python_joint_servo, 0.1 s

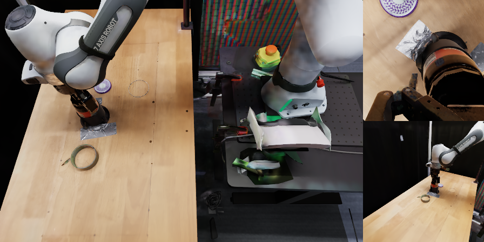R joints -2 37 13 -97 -11 134 -39, 667 112 89, 0 0 -100, -81 58 0, 87. Camera 322 485 745, 3 -45 -89, -100 -6 -1
arm.servo_j([-0.033, 0.644, 0.230, -1.693, -0.193, 2.333, -0.675])
arm.gripper.move(0.087)

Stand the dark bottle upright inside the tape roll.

arm.servo_j([-0.036, 0.635, 0.232, -1.701, -0.191, 2.329, -0.678])
